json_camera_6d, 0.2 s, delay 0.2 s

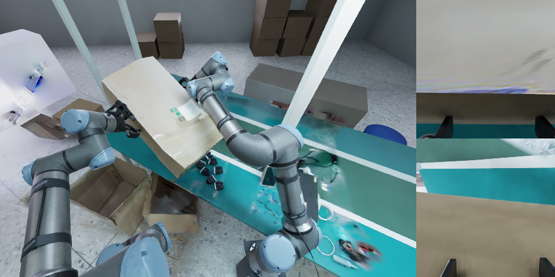R -152 -229 992, -68 50 53, 63 78 7, 88. L -356 -66 823, 15 -4 99, 69 72 -8, 88. Camera 989, -1 -66 -75
{"right": {"position": [-0.152, -0.229, 0.992], "rotation": [0.381, -0.382, 0.842, 0.626, 0.777, 0.069], "gripper": 0.088}, "left": {"position": [-0.356, -0.066, 0.823], "rotation": [0.703, -0.697, -0.139, 0.694, 0.716, -0.078], "gripper": 0.088}}

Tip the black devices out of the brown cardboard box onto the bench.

{"right": {"position": [-0.165, -0.218, 1.004], "rotation": [0.446, -0.337, 0.829, 0.614, 0.790, -0.009], "gripper": 0.088}, "left": {"position": [-0.380, -0.069, 0.846], "rotation": [0.704, -0.689, -0.172, 0.670, 0.725, -0.158], "gripper": 0.088}}
